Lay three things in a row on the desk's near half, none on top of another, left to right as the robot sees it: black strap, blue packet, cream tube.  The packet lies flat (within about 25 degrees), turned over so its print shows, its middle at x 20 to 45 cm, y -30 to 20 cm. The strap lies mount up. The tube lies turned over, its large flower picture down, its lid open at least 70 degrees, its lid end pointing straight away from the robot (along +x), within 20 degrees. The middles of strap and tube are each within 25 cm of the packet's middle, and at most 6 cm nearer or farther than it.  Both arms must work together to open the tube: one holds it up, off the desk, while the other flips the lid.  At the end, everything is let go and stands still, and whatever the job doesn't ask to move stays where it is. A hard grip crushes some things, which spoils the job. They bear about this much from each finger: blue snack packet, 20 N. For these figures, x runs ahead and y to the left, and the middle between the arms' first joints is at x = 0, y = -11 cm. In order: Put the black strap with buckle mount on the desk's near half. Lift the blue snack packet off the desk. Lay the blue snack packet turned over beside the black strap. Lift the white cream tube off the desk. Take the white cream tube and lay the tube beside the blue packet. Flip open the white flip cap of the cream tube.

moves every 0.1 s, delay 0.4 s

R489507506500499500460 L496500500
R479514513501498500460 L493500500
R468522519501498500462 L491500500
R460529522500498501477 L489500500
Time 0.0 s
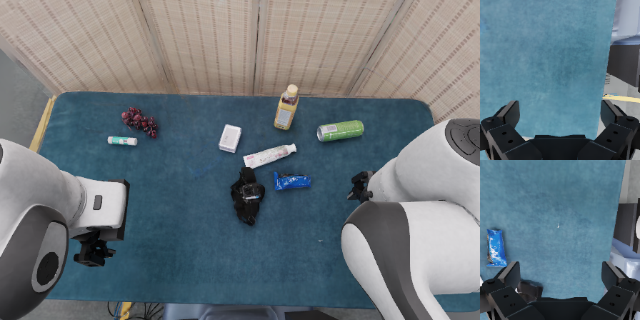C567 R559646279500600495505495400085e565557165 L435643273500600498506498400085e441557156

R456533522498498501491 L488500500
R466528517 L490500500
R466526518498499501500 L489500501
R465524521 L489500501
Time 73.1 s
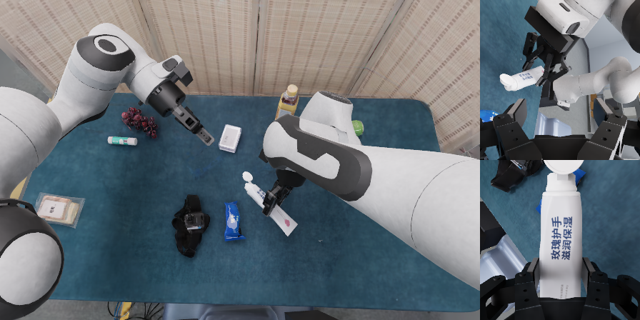C567 R519685293471584454564553556042e561556232 L482645322572536440508411456070e423579252

R505515497511517484490 L499499498
R505515497511517485490 L500499498
R505515497512518485490 L500499498
R504515497512518486490 L500499498
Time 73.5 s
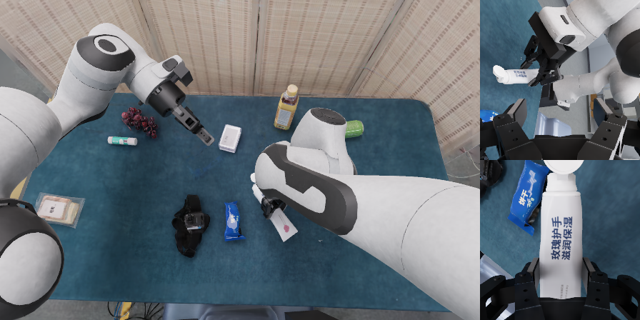C567 R522690292478591465579538548042e559554227 L482645322572536440508411456070e423579252

R503517497512518487490 L500500498
R502519497513518488490
R501526498512516490490
R500529498510514493490
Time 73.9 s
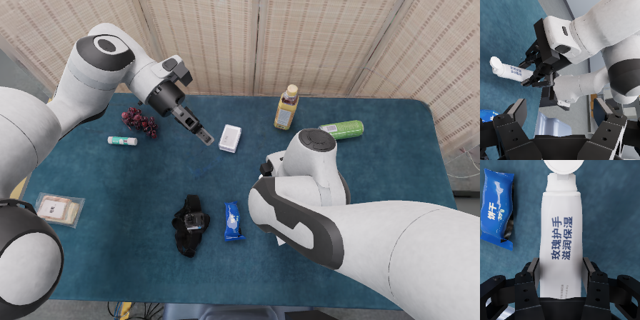C567 R524696291490597480593516533042e557553223 L482645322572536440508411456070e423579252

R498531500507511495490
R497529502504508498490
R496527504502505499490
R495525506
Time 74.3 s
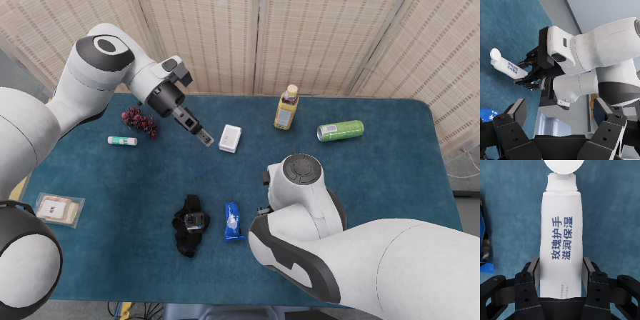C567 R527701290501600494599500516042e556553223 L482644322571536440509411456070e423579252

R494522506
R494520507
R494518508
R494518509
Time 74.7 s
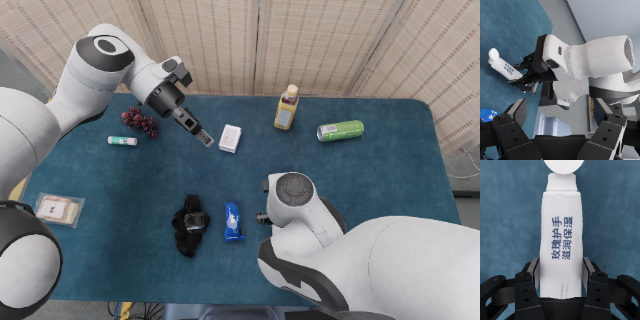C567 R527708289505600500600495508042e556555228 L482644322571536440509411456070e423579251

R494518509
R493517510
R493515510
R493512510
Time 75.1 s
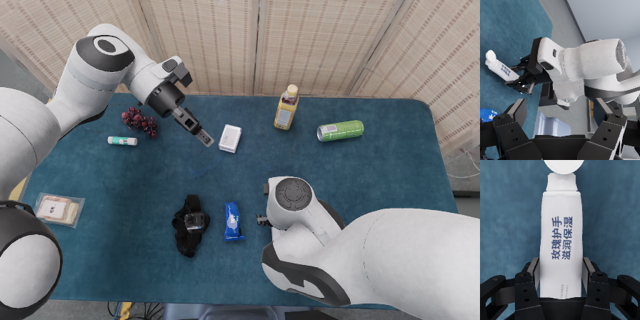C567 R528712288505600500600496508042e556556232 L482644322571536440509411456070e423579251

R494510511
R494509510
R495508510
R495508510
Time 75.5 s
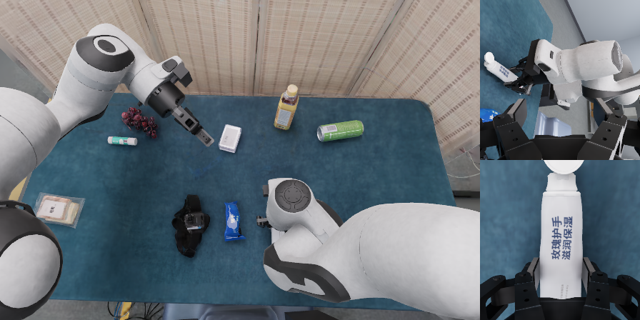C567 R527714288504600500600496507042e556558234 L482645322571537440509411456070e423579251

R495508509
R496507506
R498505503
R499502501
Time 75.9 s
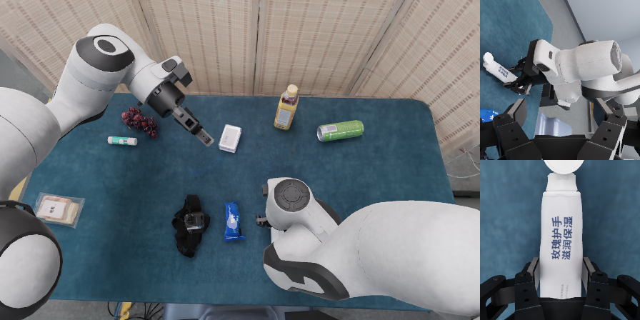C567 R527714288504600500600496507042e556558235 L482645322571537440509411456070e423579251

hold
R501498499
R501498499
R501498499
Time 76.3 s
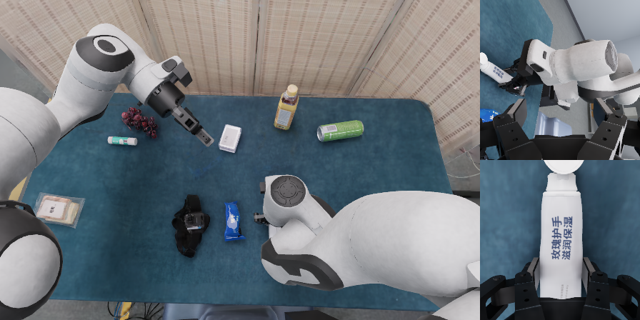C567 R526717290504600499600496507042e555560238 L482645322571537440509411456070e423579251

R501498499
R501498499
R501498499
R501498499
R501498499
R501498499500500500524
R501498499500500500524
R501498499500500500524
R501498499500500500517
R501498498500500500505
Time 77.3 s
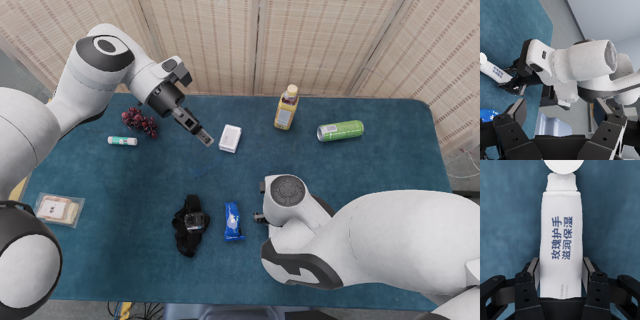C567 R526717291504600499600496507042e555560239 L482645322571537440509411456070e423579251

R501498498
R501499498
R501499497
R501500497
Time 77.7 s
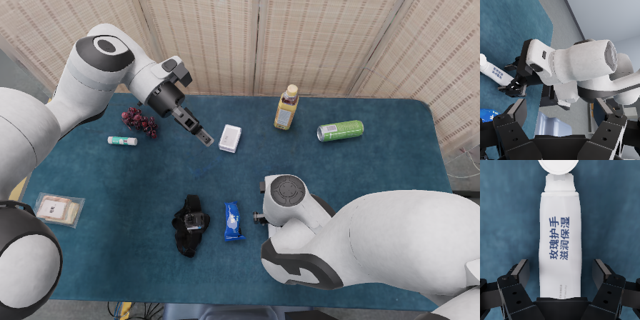C567 R526717291504600499600496507066e555560239 L482645322571537440509411456070e423579251

R501500498
hold
hold
R500488500
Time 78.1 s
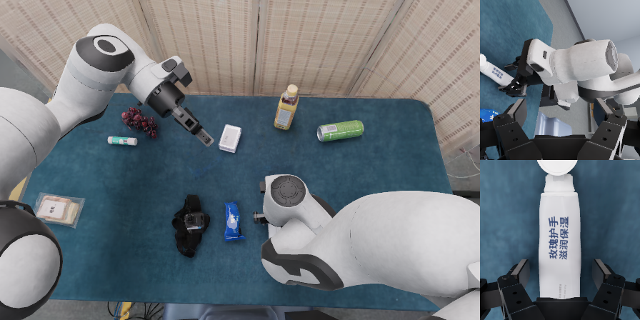C567 R526716291504600500600496507066e555560238 L482645322571537440509411456070e423579251

R500475500
R501457500
R502441500
R503431499
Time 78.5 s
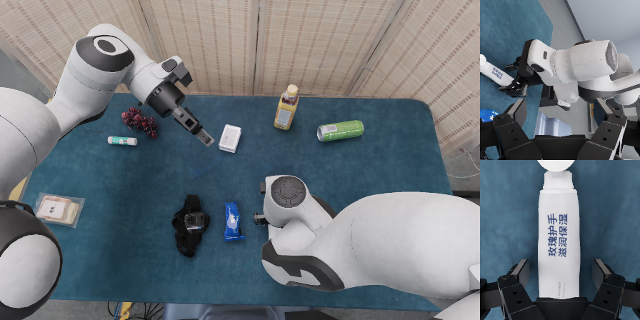C567 R526716290504600500600496507066e555559237 L482645322572537440509411456070e423579251

R503426497
R503426496
R502428495
R499438495
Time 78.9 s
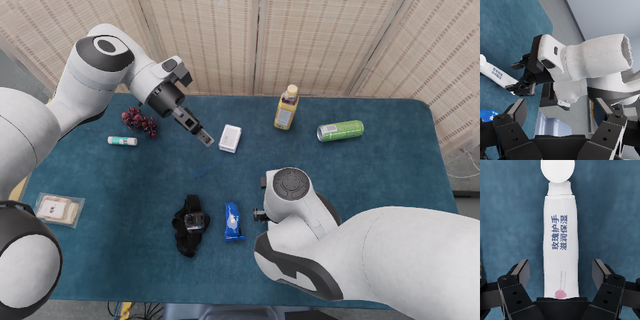C567 R525706291503600499600497506066e556555227 L482645322572536440509411456070e423579251

R496447495
R493466497499499503500
R491482498498498503500
R490493500497498504500
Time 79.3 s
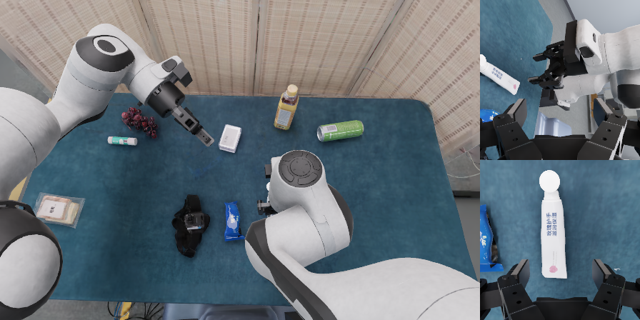C567 R528685291506600500600494506066e556550205 L482645322572536440509411456070e423579251

R490499500497499504500
R490500500497499504500
R490500500497499503500
R491500500497499503500
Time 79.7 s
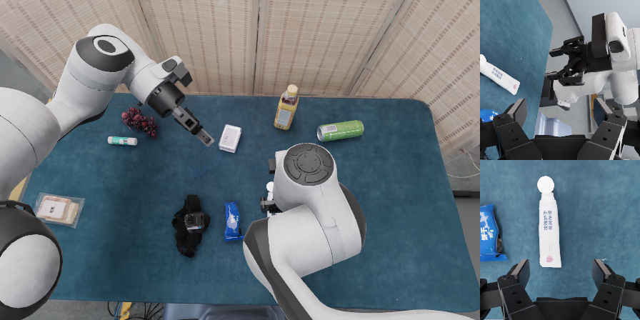C567 R529674290507600502600493506066e556550193 L482645322572536440509411456070e423579251

R492500502498499502500
R495501503
R497502503
R499502502
